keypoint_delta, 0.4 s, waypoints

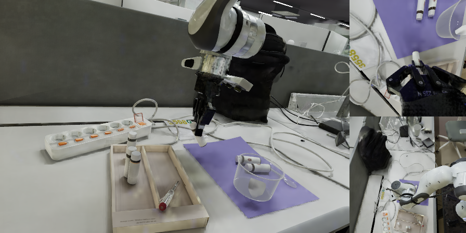R 116 260 593, -2 99 -13, 15 -13 -98, 23. Camera 350, 6 36 93, 98 -18 0

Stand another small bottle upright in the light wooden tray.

R476498465378457468377467513
